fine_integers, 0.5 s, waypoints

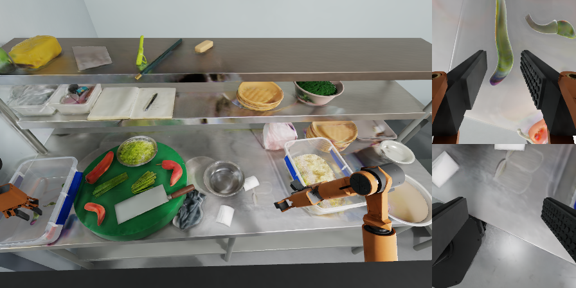R 387 -269 178, 34 18 -92, 46 -89 0, 72. L 417 710 29, 1 0 -100, 45 -89 1, 36. Base. Camera 58 1 853, 66 -4 -75, -3 -100 2
38718,-26878,17825,-29071,-7112,-5778,7226,41681,70989,2890,30520,7309,205,3595,0,0,0

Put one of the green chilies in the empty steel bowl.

38718,-26867,17842,-29119,-7125,-5766,7225,41652,70889,1924,30516,7313,225,3537,-1,1,-8
